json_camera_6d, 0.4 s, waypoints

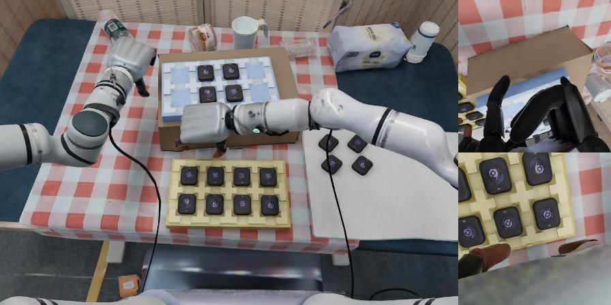R -62 -7 714, -13 59 79, -97 -24 3, 53, tips -6 86 132, -13 129 157, -17 76 90, -33 82 79, -47 83 64. L -199 -182 771, 39 27 88, 10 -96 25, 75, tips 30 82 134, 44 145 144, 33 86 79, 49 84 69, 60 88 52. Camera 723, 2 -50 -87
{"right": {"position": [-0.062, -0.007, 0.714], "rotation": [-0.208, 0.768, -0.606, -0.970, -0.243, 0.025], "gripper": 0.053, "thumb": [-0.006, 0.086, 0.132], "index": [-0.013, 0.129, 0.157], "middle": [-0.017, 0.076, 0.090], "ring": [-0.033, 0.082, 0.079], "little": [-0.047, 0.083, 0.064]}, "left": {"position": [-0.199, -0.182, 0.771], "rotation": [-0.916, 0.011, 0.402, 0.097, -0.964, 0.247], "gripper": 0.075, "thumb": [0.030, 0.082, 0.134], "index": [0.044, 0.145, 0.144], "middle": [0.033, 0.086, 0.079], "ring": [0.049, 0.084, 0.069], "little": [0.060, 0.088, 0.052]}}

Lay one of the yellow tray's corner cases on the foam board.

{"right": {"position": [-0.097, 0.040, 0.740], "rotation": [-0.005, 0.865, -0.501, -1.000, -0.016, -0.018], "gripper": 0.051, "thumb": [-0.006, 0.086, 0.132], "index": [-0.013, 0.129, 0.157], "middle": [-0.017, 0.076, 0.090], "ring": [-0.033, 0.082, 0.079], "little": [-0.047, 0.083, 0.064]}, "left": {"position": [-0.199, -0.182, 0.771], "rotation": [-0.916, 0.010, 0.402, 0.098, -0.964, 0.247], "gripper": 0.074, "thumb": [0.030, 0.082, 0.134], "index": [0.044, 0.145, 0.144], "middle": [0.033, 0.086, 0.079], "ring": [0.049, 0.084, 0.069], "little": [0.060, 0.088, 0.052]}}
